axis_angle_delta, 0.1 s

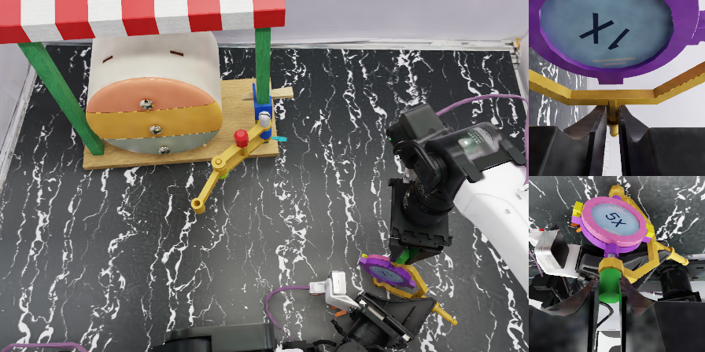R 211 -195 169, 0 2 -100, -12 -99 -2, 18. L 154 -246 76, 77 -63 1, -1 0 100, 11. Camera -7 10 853, 44 1 -90, 3 -100 0

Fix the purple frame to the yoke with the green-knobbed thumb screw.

right position: 0.0 -0.3 0.0; rotation: -0.02 0.01 -1.00 22.0; gripper: 0.0
left position: -0.1 -0.1 -0.2; rotation: 0.53 0.03 -0.85 0.5; gripper: 0.0
